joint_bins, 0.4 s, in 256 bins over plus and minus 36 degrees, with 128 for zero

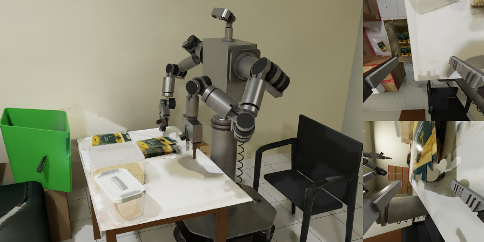R joints 129 -39 -26 74 26 50 -91, 271 -291 69, 20 92 -34, 13 -36 -92, 78. L joints -127 -59 133 -115 -52 115 -54, 383 432 251, 2 -1 -100, -4 -100 1, 78. Camera 905 1739 908, -32 -88 -34, -94 34 0

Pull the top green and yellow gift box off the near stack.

127 120 126 120 130 133 130 253 128 128 128 128 128 128 128 254
